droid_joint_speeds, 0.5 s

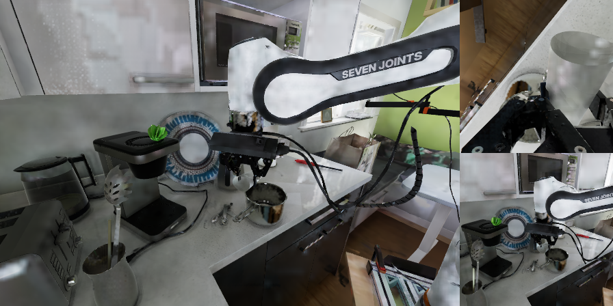R joints -25 -11 29 -112 -4 104 88, 519 17 256, 3 -16 -99, 100 9 1, 45. Camera 370 443 515, 40 -84 -36, -90 -43 0

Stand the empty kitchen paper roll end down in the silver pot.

[-0.01, -0.07, -0.09, -0.08, 0.10, -0.01, -0.09, 0.95]
